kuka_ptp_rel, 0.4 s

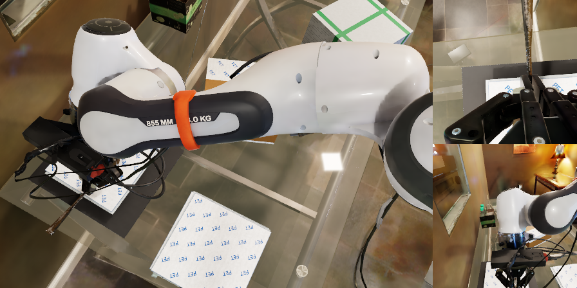R joints -26 64 70 -109 -41 120 96, 412 407 86, -39 25 -89, 55 83 -1, 8. Camera 151 201 801, 45 -6 -89, -3 -100 6

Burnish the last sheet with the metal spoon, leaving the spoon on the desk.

PTP_REL {A1 -12.25, A2 -4.57, A3 -0.50, A4 -7.78, A5 -3.62, A6 3.78, A7 0.28}
GRIP(0.0)
